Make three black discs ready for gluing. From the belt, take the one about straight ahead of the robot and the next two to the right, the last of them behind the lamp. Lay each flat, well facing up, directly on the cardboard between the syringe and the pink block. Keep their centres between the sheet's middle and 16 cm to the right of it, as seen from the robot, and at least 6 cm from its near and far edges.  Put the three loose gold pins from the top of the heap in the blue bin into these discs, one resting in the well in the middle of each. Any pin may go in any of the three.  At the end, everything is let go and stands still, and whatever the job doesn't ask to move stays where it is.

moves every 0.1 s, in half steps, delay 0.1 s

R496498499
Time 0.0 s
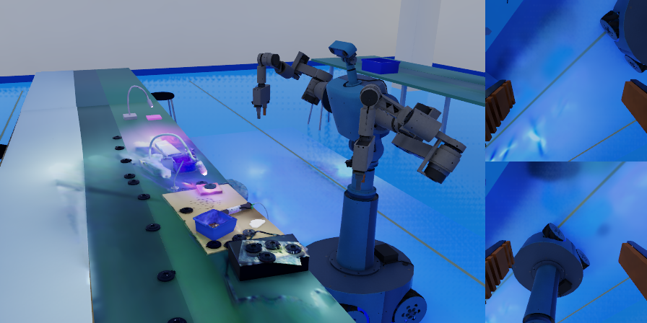C520 R524648832502600500542499591068 L599648598500600499540501592068 E500540

R484494499500508500500
R466488495500518500500
R453482490500524500500
R441478486500528500500
R432476481500532500500
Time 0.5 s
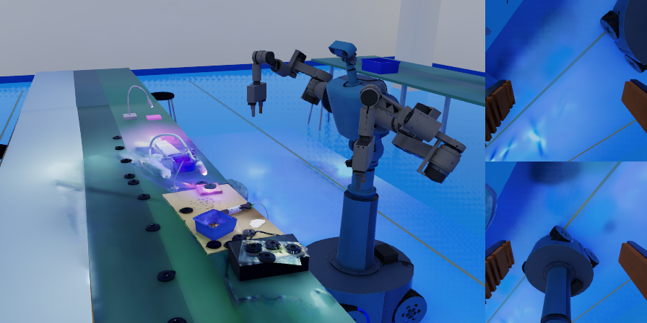C520 R517645830502600499551500586068 L599648598500600499540501592068 E500540

R428476476499536502500
R426476469499538502500
R426478464500540500500
R429480461503540499500
R434482459502538501500
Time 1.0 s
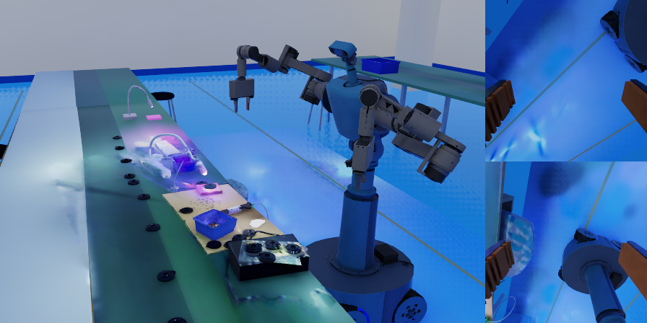C520 R498638823501600497578501563068 L599648598500600499540501592068 E500540

R443486457502538501500
R450490460502536501500
R458494461500534500500
R467496466500530500500
R475498473503522499500
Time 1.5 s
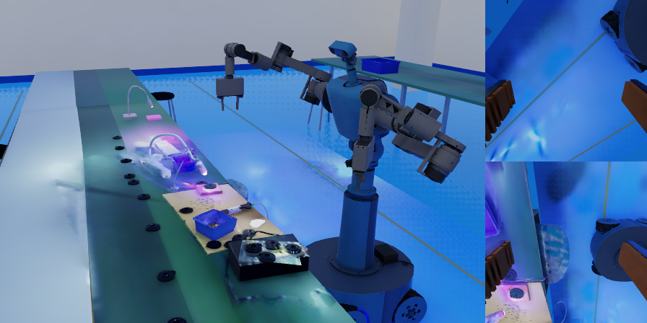C520 R483634811500600498595501531068 L599648598500600499540501592068 E500540

R484500480503516499500
R491502489500510500500
R496502499
hold
R499502504
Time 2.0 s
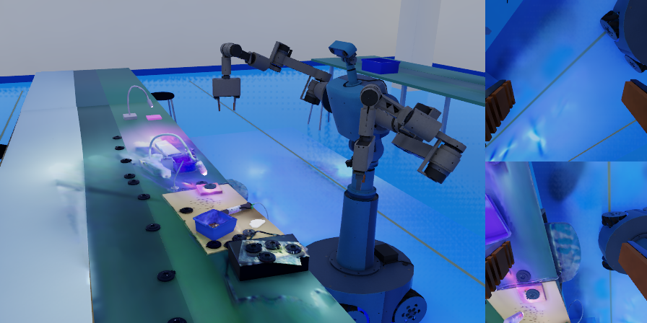C520 R478633806500600498598500519068 L599648598500600499540501592068 E500540

R499502504
hold
B505500502
B510500504
B515499505
B518499504
B519499505
B519498505
B519498505
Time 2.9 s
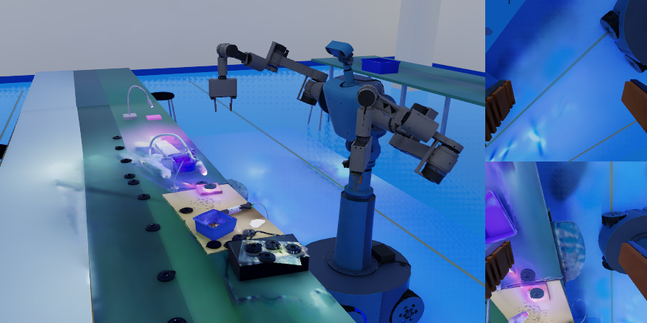C520 R473633803500600498598500520068 L596648596500600499539501592068 E500540

B519498505
B519498505
B519498505
B519498505
B519498505
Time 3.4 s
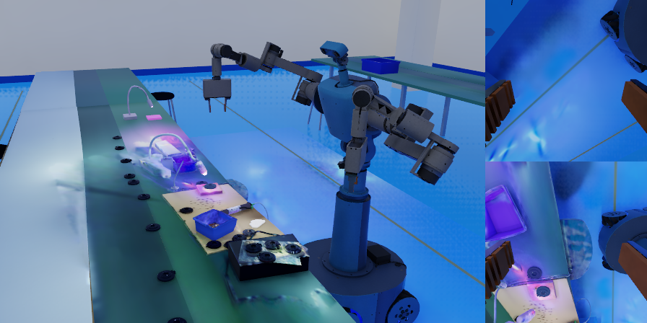C520 R466633800500600498598500521068 L592648594500600499538501592068 E500540

B519498505
B518498505
B518498505
B518498505
B519498505
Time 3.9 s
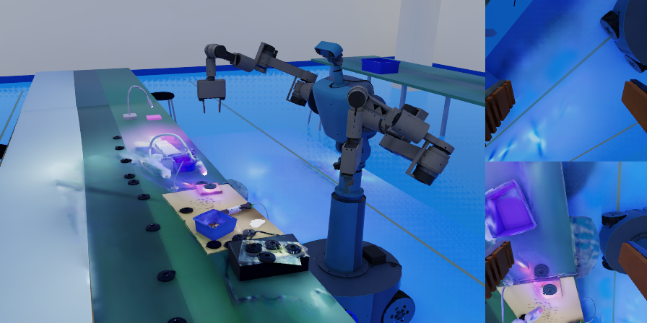C520 R460633796500600498598500522068 L588648592500600499537501593068 E500540

B519499505
B519499505
B519498505
B519498505
B519498505
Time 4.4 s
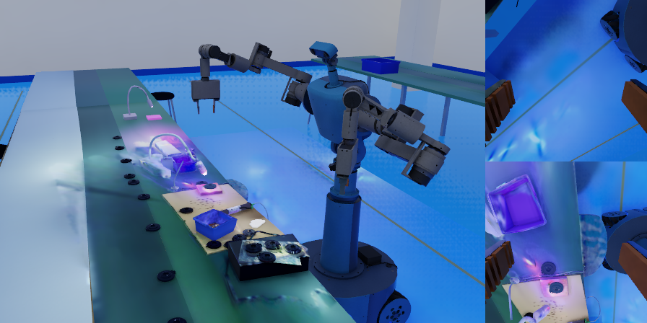C520 R453633792500600498597500523068 L584648590500600499536501593068 E500540

B519498505
B519498505
B519498506
B519498505
B519498505
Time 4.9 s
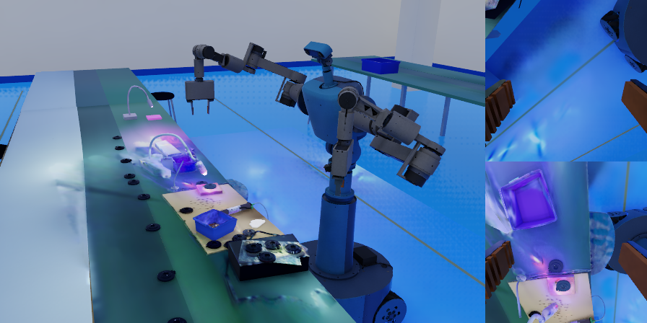C520 R446633788500600498597500525068 L580648587500600499534501594068 E500540

B519498505
B519498505
B519498505
B519498505
B519498505
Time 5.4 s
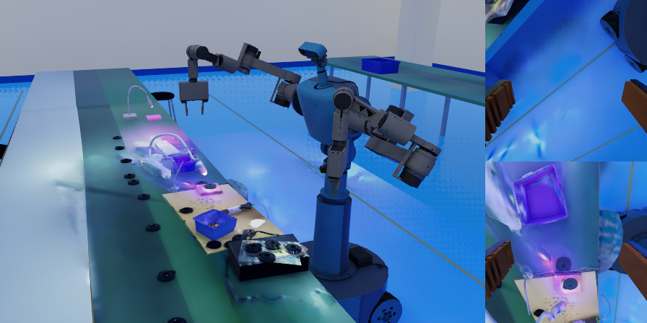C520 R440633784500600498597500526068 L575648585500600499533501594068 E500540

B519499505
B519499505
B519499505
B519499505
B519499505
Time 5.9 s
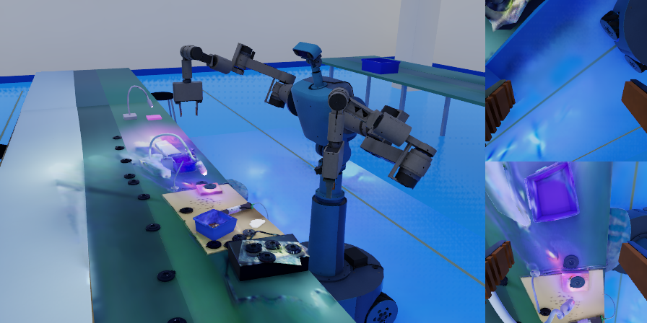C520 R433633779500600498596500527068 L571648582500600499532501595068 E500540

B518499505
B518499505
B518499505
B519499505
B519499505
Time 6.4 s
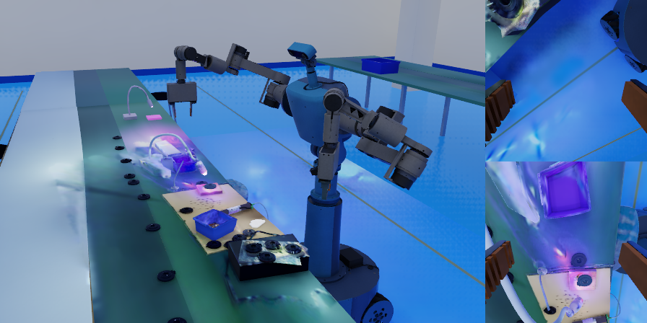C520 R427633776500600498596500528068 L568648580500600499531501595068 E500540

B519499505
B519499505
B519500505
B519500506
B519500506
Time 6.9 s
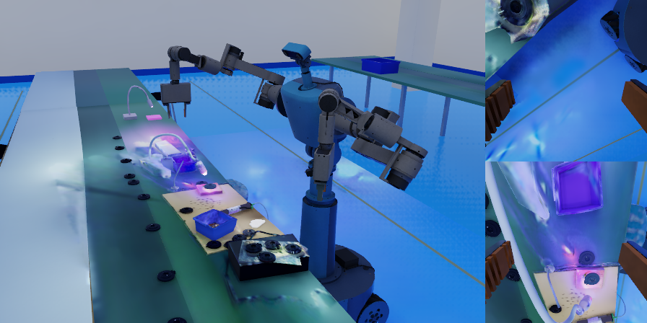C520 R420633771500600498596500530068 L563648578500600499530501596068 E500540

B519499505
B519499505
B519499505
B519499505
B519500505
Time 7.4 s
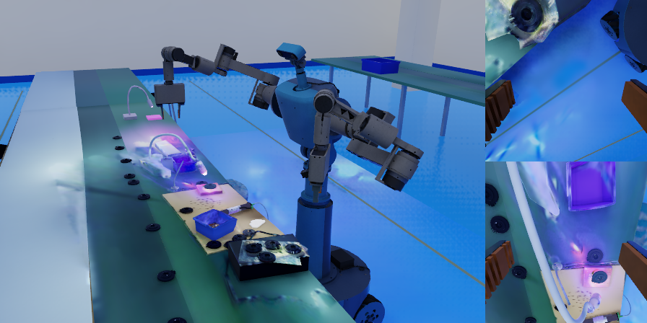C520 R414633766500600498595500531068 L559648575500600499528501596068 E500540

B519500505
B519500505
B519499505
B519499505
B519499505
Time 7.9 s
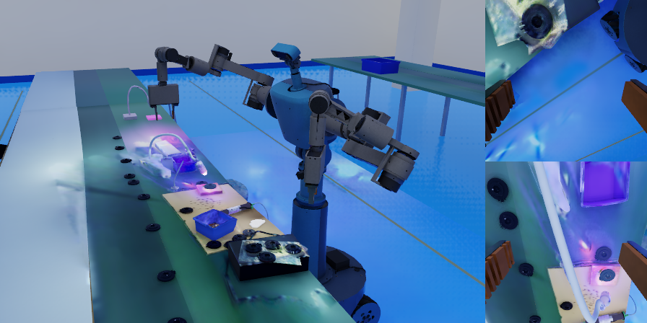C520 R407633762500600498595500532068 L556648572500600499527501596068 E500540

B519499505
B519499505
B519500505
B519500505
B519500505
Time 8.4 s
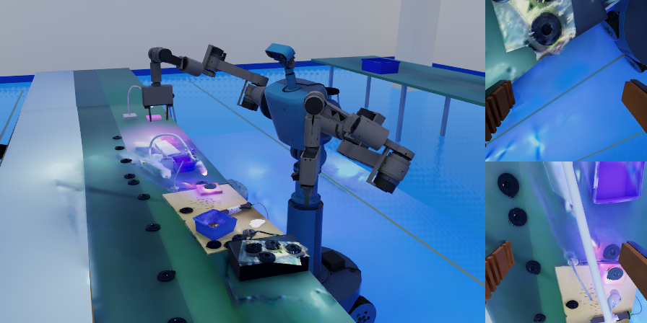C520 R402633758500600498594500533068 L552648570500600499526501597068 E500540

B519499505
B519499505
B519499506
B519499506
B519499505
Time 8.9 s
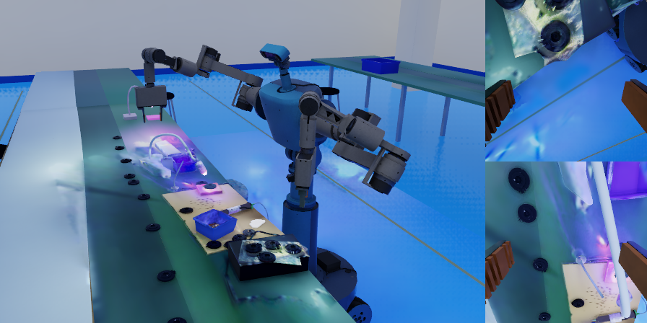C520 R395633752500600498594500534068 L548648567500600499525501597068 E500540

B519500505
B519500505
B519500505
B519499505
B519499505
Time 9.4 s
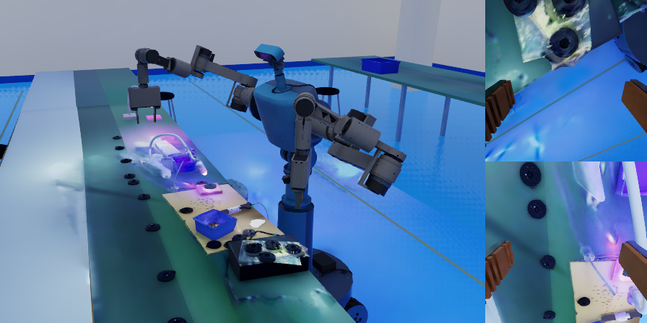C520 R389633747500600498593500536068 L544648564500600499523501597068 E500540

B519499505
B519499505
B519499505
B519499505
B519500505
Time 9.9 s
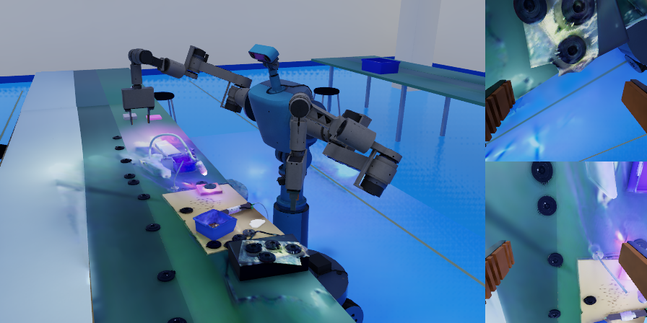C520 R382633743500600498593500537068 L540648561500600499522501598068 E500540

B519500505
B514500504
B509500502
hold
hold
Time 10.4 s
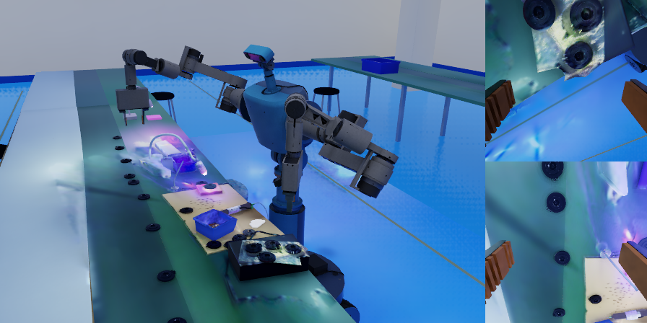C520 R378633739500600498593500538068 L537648559500600499521501598068 E500540

hold
hold
E500631
E500631
E500584
E500522
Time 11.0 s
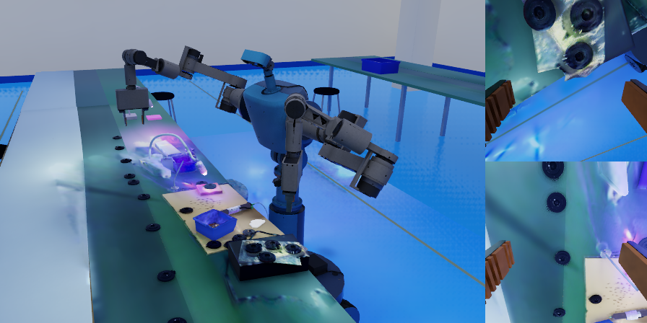C520 R378633739500600498593500538068 L537648558500600499521501598068 E500562

hold
hold
R495518497500504500500
R483562490502514501500
R470616485502524501500
